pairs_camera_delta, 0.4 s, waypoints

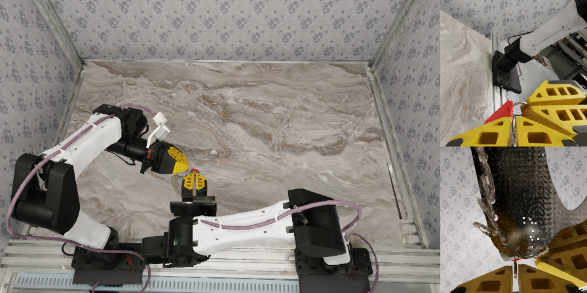R -60 72 754, -1 -81 59, -100 -2 -6, 3. L -85 47 766, 94 34 -4, -17 36 -92, 1. Camera 925, -1 -50 -87

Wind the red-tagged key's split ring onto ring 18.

R: position x=+0 y=+1 z=+0 rotation rx=-0.3 ry=+0.0 rz=-0.1 grip=-3 | L: grip=-1
